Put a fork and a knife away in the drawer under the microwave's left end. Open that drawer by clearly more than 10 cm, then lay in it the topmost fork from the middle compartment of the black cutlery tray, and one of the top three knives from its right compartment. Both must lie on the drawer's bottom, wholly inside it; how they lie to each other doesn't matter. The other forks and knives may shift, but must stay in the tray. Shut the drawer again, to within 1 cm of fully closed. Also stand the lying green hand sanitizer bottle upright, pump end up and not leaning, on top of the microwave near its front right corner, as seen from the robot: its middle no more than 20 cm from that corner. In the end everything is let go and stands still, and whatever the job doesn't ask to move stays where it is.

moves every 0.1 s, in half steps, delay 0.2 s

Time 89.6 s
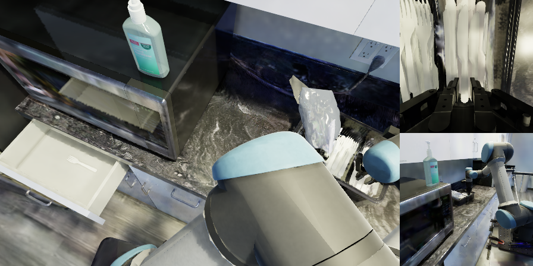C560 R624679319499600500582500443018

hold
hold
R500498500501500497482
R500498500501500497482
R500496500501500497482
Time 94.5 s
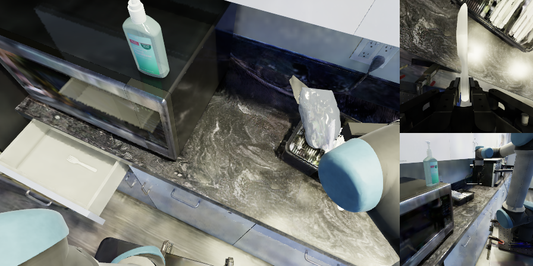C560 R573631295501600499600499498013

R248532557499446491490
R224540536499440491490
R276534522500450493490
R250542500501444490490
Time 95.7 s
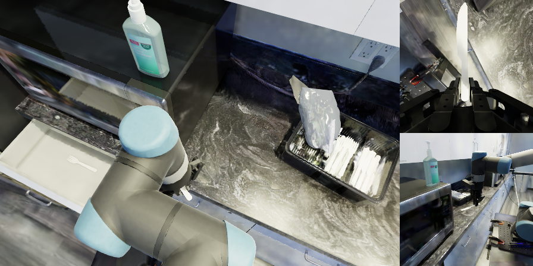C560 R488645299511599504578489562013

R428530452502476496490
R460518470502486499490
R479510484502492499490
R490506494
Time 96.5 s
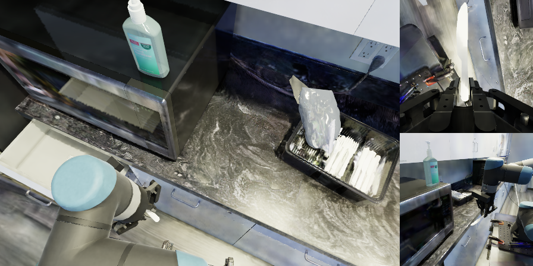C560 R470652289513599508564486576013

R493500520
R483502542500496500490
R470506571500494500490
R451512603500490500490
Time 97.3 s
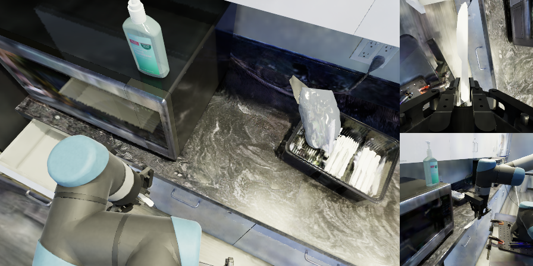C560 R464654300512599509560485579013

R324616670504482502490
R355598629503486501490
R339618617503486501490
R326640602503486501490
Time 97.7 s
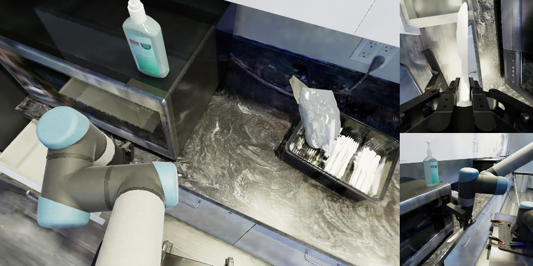C560 R448663320511599511554485582013

R303668592504486502490
R342638567503488501490
R335652550504488502490
R336660533503488501490
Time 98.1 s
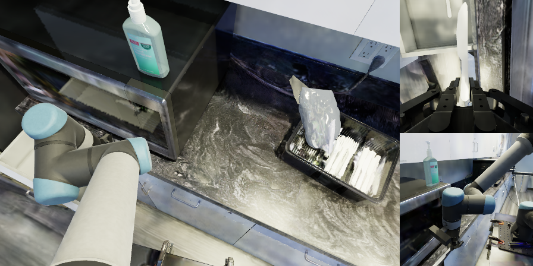C560 R428678333510599513549484586013

R334670518503488501490
R342668507501490502490
R366648497501490502490
R399614494501494502490
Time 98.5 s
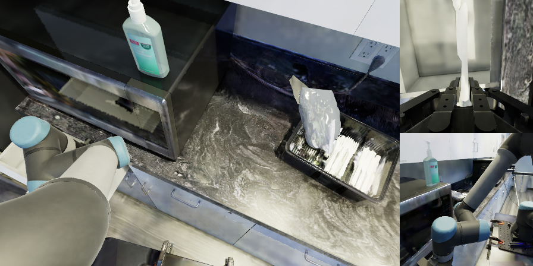C560 R408697337509599515545483588013

R437576495
R464546498
R481526499
R492514502
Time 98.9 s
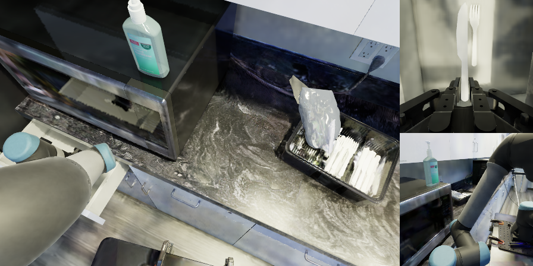C560 R395711336507599515542483589013

R497508502
R498504504
hold
hold
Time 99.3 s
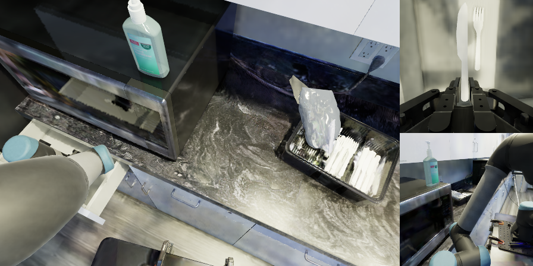C560 R393713336507599516542483589013

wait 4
R503512501
R504522502497500502490
R502534503
R503542505495500503490
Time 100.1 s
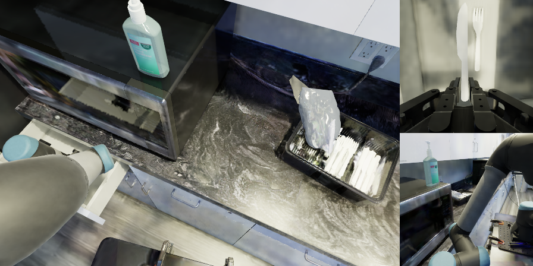C560 R393714336507599515542483589013

R501548506493500504490
R501544506495500503490
R500544507493500504490
R500546507495500503490
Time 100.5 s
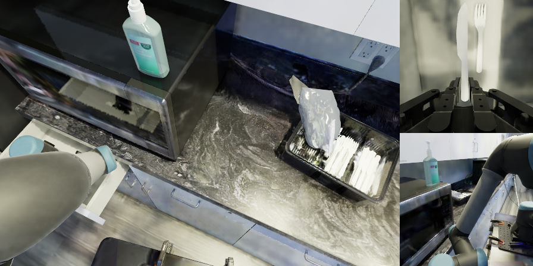C560 R393718337507599513542485589013

R500546507493498504490
R500548507493498504490
R501550506493498504490
R501544506495500503490
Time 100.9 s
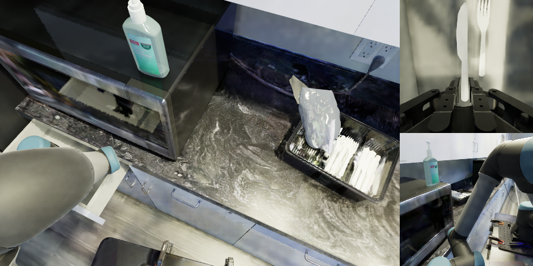C560 R393724337505599511542488590013

R500536504
R500526504
R499520503
R499516503
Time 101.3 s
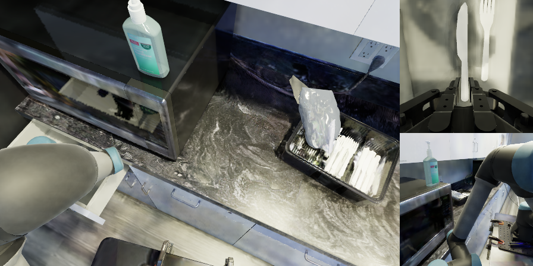C560 R393729338504600508542491590013

R499510503500500500514
R499506503500500500510
R499504503500500500510
R498502501500500500510
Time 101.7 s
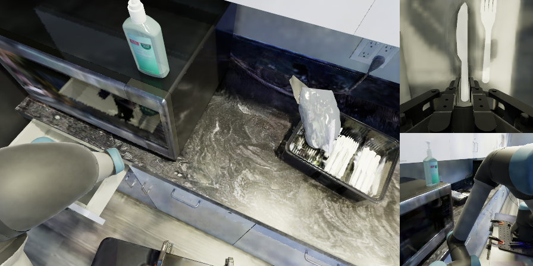C560 R393731338504600508542491590013

R499488498
R498474497
R498434492504500500500
R495394491510500497500
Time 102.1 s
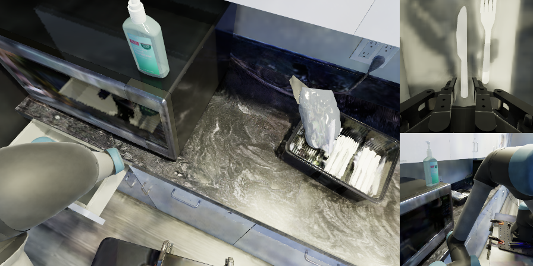C560 R393731338504600508542491590023

R490364478517500493500
R483346466522500490500
R469350444528500488500
R457358423531500486500
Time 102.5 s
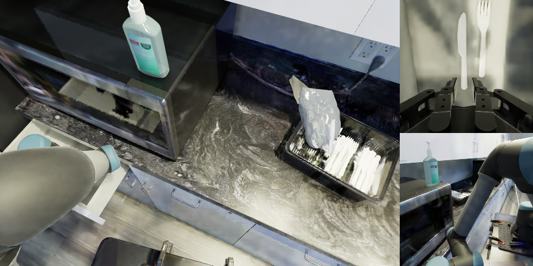C560 R393721337506599511542488590023

R444372403535500484500
R436384391537500483500
R431392383539500484500
R431396378539500484500
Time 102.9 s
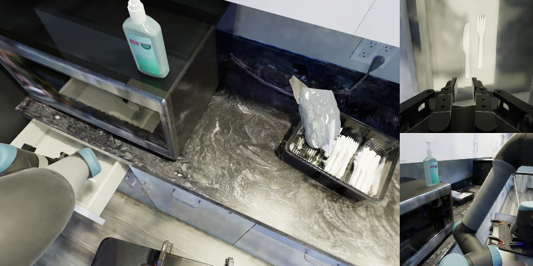C560 R388704329511597523541475588023

R430396376541500483500
R429398375541498483500
R446420404531498486500
R463444433521498492500
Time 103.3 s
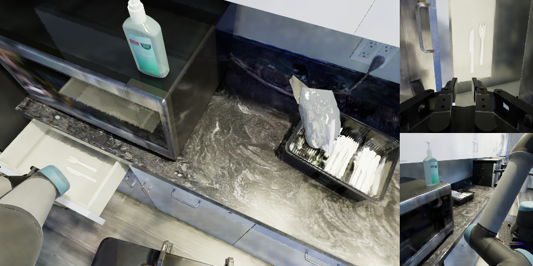C560 R379692315519591538538458582023

R480466461511500496500
R489478481506500499500
R495486491
R497490495
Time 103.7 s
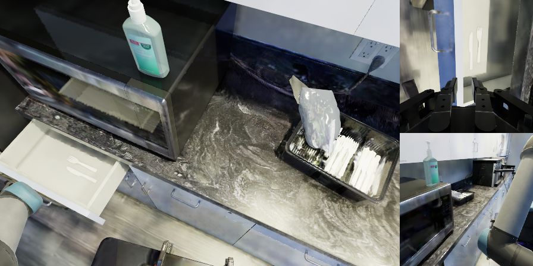C560 R374685306523585547536448578023

R499492498
R500494500
hold
hold
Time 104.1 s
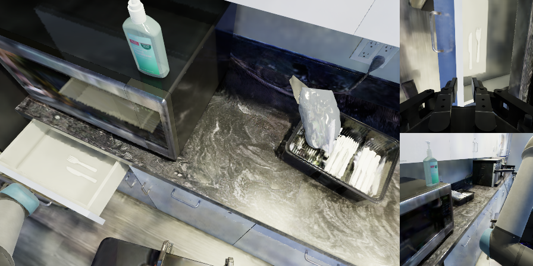C560 R374684305523585548536447577023

hold
hold
R500504500
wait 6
R500514500502500499477
R501526502505500497477
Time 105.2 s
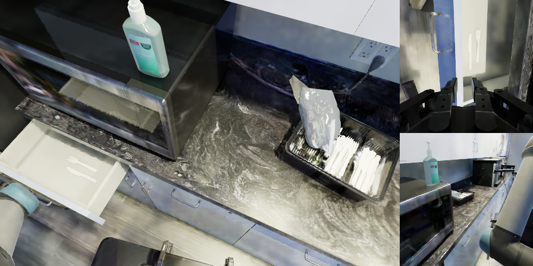C560 R374684305522585548536447577023

R501536502507500496477
R501542502511500496490
R500546500511500496490
R498548501511500496500
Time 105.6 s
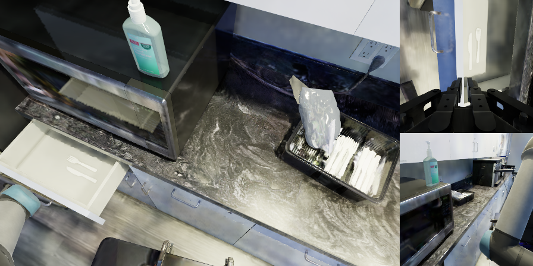C560 R374686306523584549535446576005

R498548501511500496500
R498548501511500496500
R500548500513500495499
R500548500513500495499
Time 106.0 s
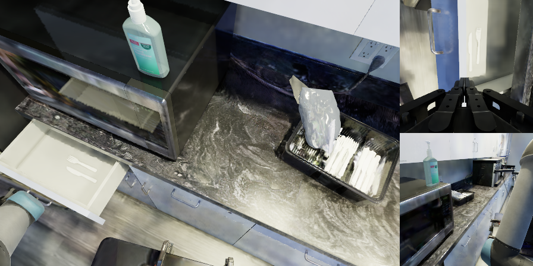C560 R374692306525581553534442574001

R500548500512500493499
R500548500510500494499
R500548500510500494499
R498548501511500496499
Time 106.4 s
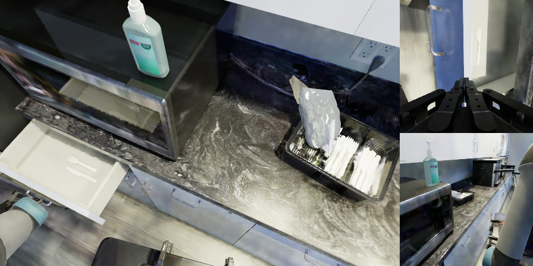C560 R374698306527578557533437570001

R497546502513500495499
R497546502513500495499
R497546502513500495499
R497546502512500497499
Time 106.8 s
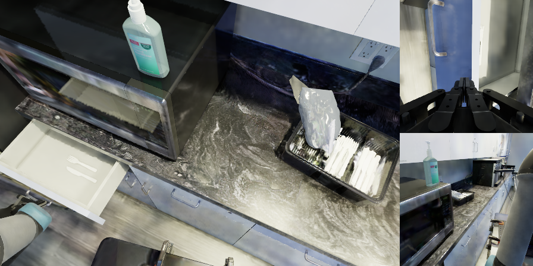C560 R374704306529575560531433568001

R497546502512500497499
R496546500512500497499
R494546501511500496499
R494546501513500495499
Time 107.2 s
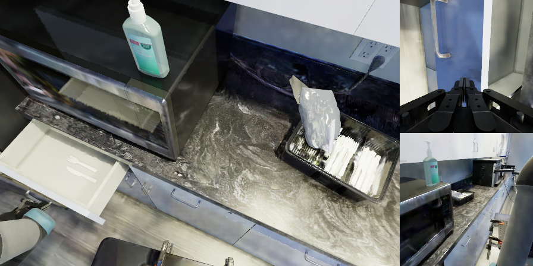C560 R374710307530571564530429564001

R495546503513500495499
R497544502513500495499
R500538507510500497499
R502532511506500499499
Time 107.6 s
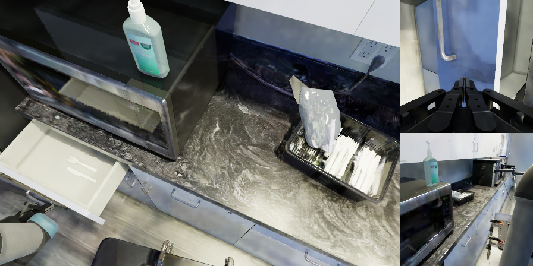C560 R374715307532567567528426561001

R504522514
R503512517
R505506516
R506502518
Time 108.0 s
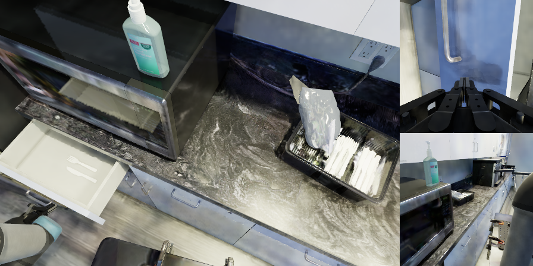C560 R374720308533565569527424559001

R506502518
R506500518
R505500520
R507500524
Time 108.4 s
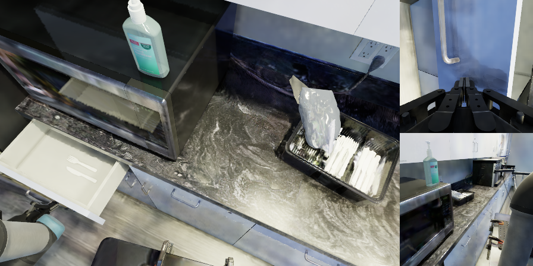C560 R375720310533564569527424559001

R511500531
R515500538
R518498543
R519498544
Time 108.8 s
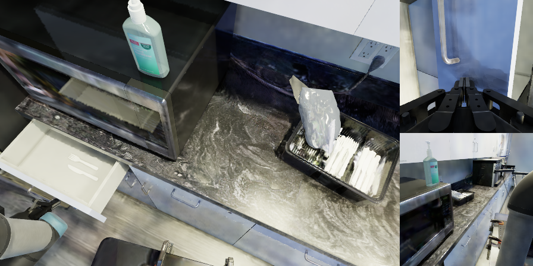C560 R376720312533564569527424559001

R520498546
R521498548
R521498548
R521498548
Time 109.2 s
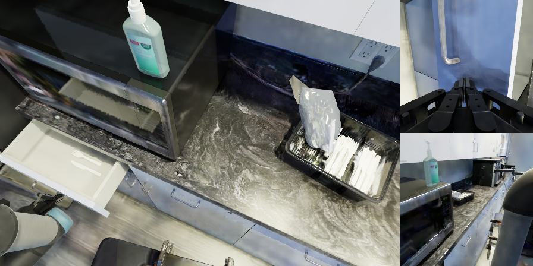C560 R378720317533565569527424559001

R521498548
R521498548
R521498548
R521498548
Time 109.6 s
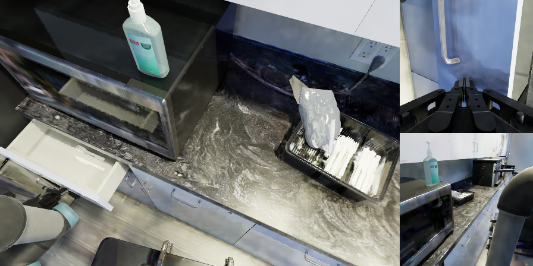C560 R381720322533565569527424559001

R521498548
R521498548
R521498548
R521498548
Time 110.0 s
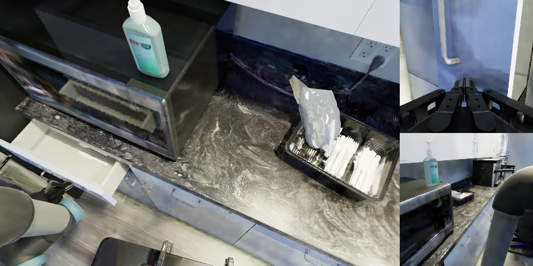C560 R383720328533565569527424559001

R521498548
R521500548
R521500548
R521500548
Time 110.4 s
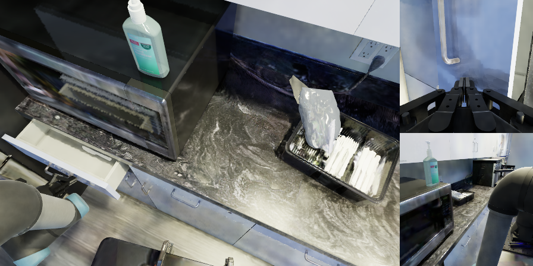C560 R386720333533565569527424559001

R521498548
R521498548
R521498548
R521498548
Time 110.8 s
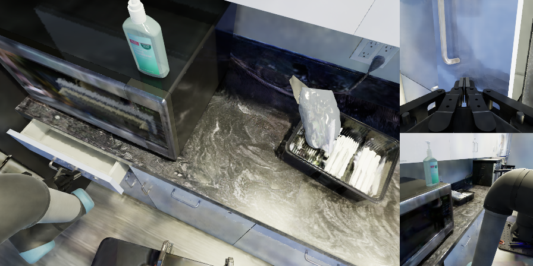C560 R388720339533565569527424559001

R521498548
R521498548
R521498548
R521498548
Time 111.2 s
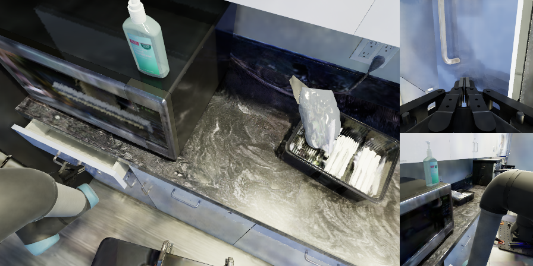C560 R391720344533565569527424559001

R521498548
R521498548
R521498548
R521498548
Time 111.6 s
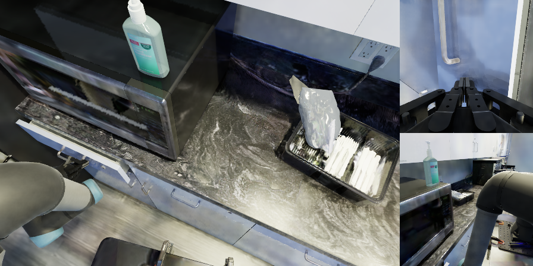C560 R393720350533565569527424559001

R519500540
R515500533
R511500526
R509500523
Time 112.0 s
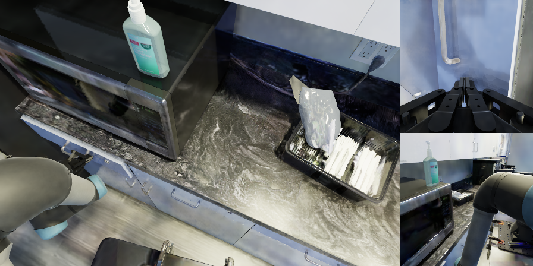C560 R396720355533565569527424559001

R508498518
R508498518
R505498513
R504498511
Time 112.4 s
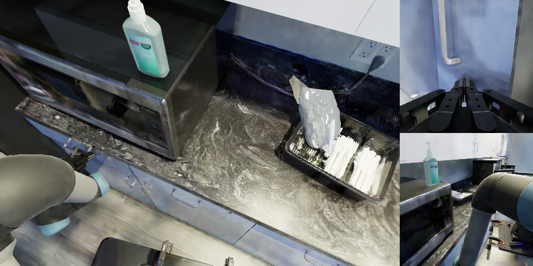C560 R397720357533565569527424559001

R502498508
R501498506
R500498504
R502498503
